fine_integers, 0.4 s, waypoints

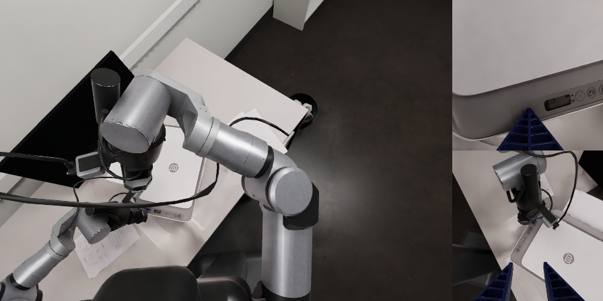R 330 97 556, -20 57 -80, 96 26 -6, 36. L 289 252 154, 18 -24 -96, -50 -86 12, 0. Camera 204 -193 1062, 32 9 -95, -10 -99 -12
32989,9698,55636,-15769,-20113,-4643,3553,28890,25214,15355,28396,-7475,3501,0

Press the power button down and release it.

32993,9682,55632,-15785,-20114,-4663,3582,28579,25261,14960,28398,-7425,3413,0
